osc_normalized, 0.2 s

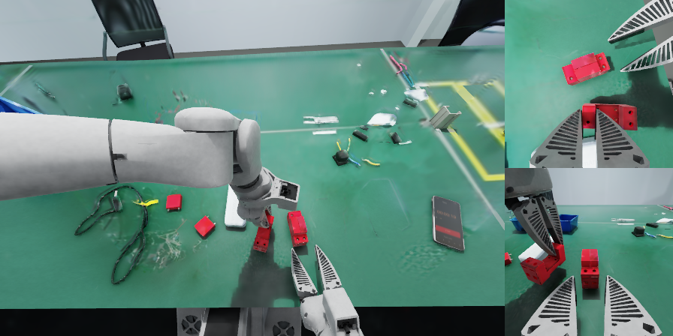R 401 -222 59, 85 14 -50, 17 -99 0, 53. L 487 -118 71, -2 -16 -99, -98 21 -2, 23. Camera 305 -114 630, 53 6 -85, 5 -100 -5

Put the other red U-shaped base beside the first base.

[0.000, 0.000, 0.000, 0.000, 0.000, 0.000, 0.09, 0.035, -0.064, -0.003, -0.028, 0.006, 0.186, 1.00]
